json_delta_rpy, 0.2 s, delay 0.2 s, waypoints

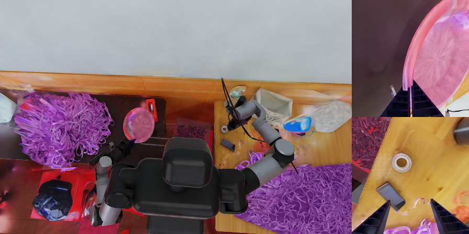R 369 -352 101, -1 0 -100, 53 -85 0, 65. L 262 288 36, 71 -40 -59, 65 2 76, 5. Camera -1 8 1333, 32 1 -95, 6 -100 1

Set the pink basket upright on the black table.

{"right": {"position": {"x": 0.5, "y": -0.1, "z": 0.2}, "rotation": {"roll": -0.3, "pitch": 0.0, "yaw": -0.1}, "grip": 0.64}, "left": {"position": {"x": -4.6, "y": 10.1, "z": 19.1}, "rotation": {"roll": 0.1, "pitch": -0.1, "yaw": -0.1}, "grip": 0.00}}
